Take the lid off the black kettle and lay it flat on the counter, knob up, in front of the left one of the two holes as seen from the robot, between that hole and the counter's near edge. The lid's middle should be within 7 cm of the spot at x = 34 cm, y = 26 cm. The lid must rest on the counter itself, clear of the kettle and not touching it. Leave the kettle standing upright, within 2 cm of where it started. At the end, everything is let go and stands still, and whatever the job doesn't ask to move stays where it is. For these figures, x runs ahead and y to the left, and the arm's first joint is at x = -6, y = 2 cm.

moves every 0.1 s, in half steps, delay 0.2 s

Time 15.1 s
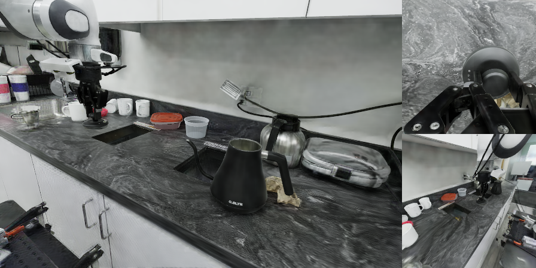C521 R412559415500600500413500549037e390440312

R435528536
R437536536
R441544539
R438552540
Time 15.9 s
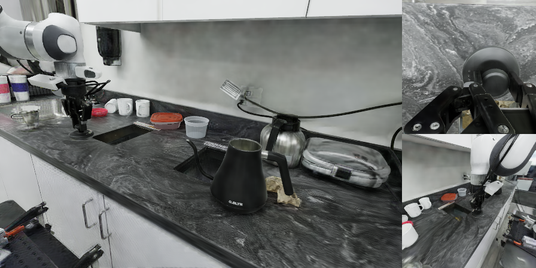C521 R396572421499600501413499550037e391441323

R486538520
R486530520
R487520518
R489514516
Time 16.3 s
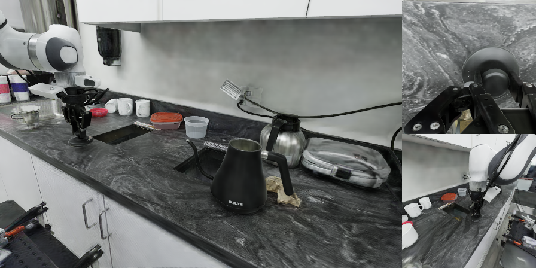C521 R394580423499600500414499550037e393442330

R491512517
R491512515
R493512515
R493514515
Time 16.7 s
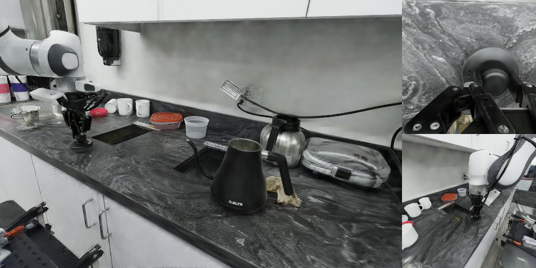C521 R393583423499600500414499550037e394443333

R494508513
R494504513
R494504511
R494504511
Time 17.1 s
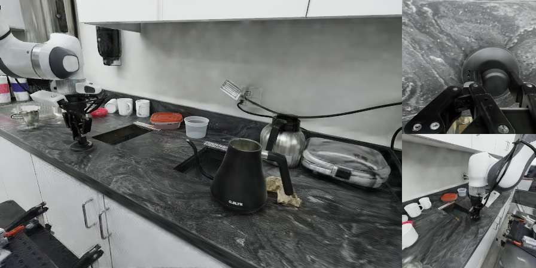C521 R393585424499600500414499550038e395443335

R494504511
R494504511
R494504509
R495504507
R495504503
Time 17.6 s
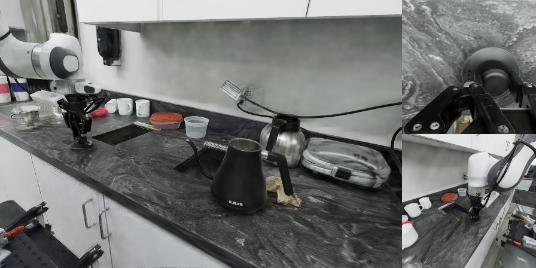C521 R393585424500600501414499551038e395444335

R496504501
R498504500
R498504500
R498504498
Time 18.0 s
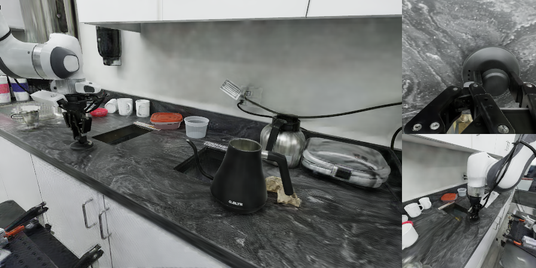C521 R392585425500600501414499551037e395444336

R499504496
R501504496
R501504494
R501504494498500500517
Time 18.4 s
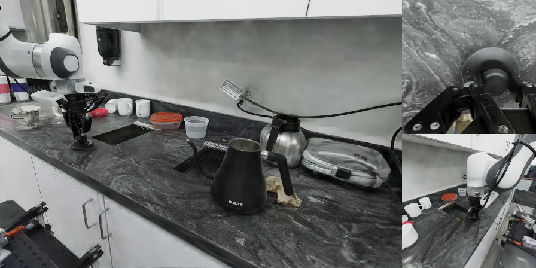C521 R392585426500600501414499551037e395444336

R501504494498500500517
R501504494498500500517
R501500496498500500510
R504492501
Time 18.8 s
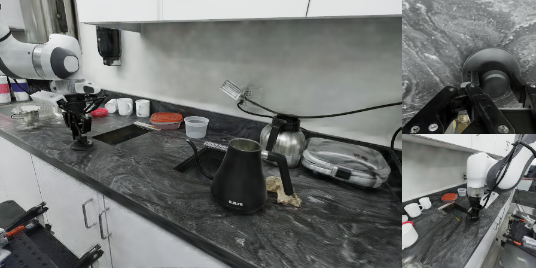C521 R392586425500600500414500551048e395444336

R505488505
R506488503
R504490501
R503492496
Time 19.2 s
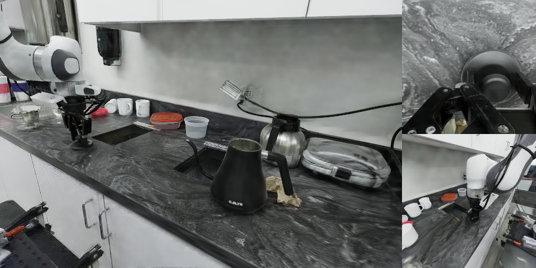C521 R392587425500600499414500551054e395444337

R501492496
R501494494
R501496494
R501476494
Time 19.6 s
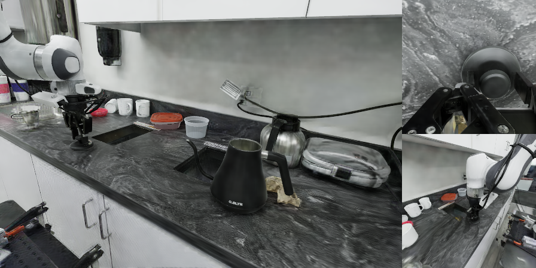C521 R392586426500600500414500551054e395444337

R501454494
R501422496
R496398499
R494394499
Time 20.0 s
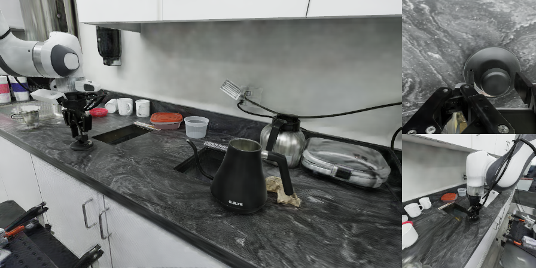C521 R393583425501600499414501551054e394443334

R492402499
R492438499
R492470499
R492494501499496506500
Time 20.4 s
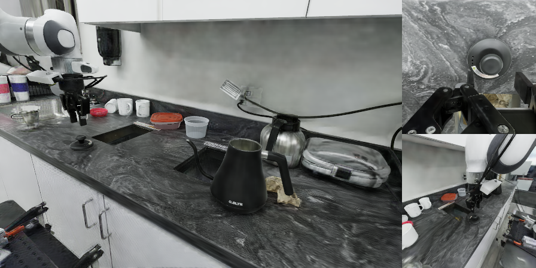C521 R393568425502600500415502552054e391441324

R492506501499496506500
R491510503499498506500
R491508503499498506500
R493508503
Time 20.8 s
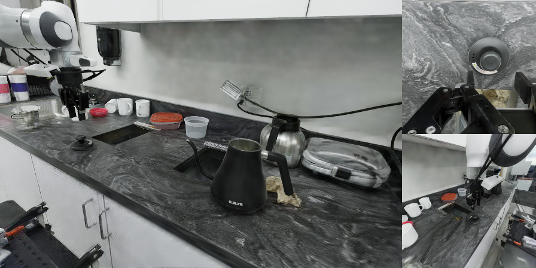C521 R393564425503600500415502552054e390440321

R495508503
R497506504
R499504504
R501502504
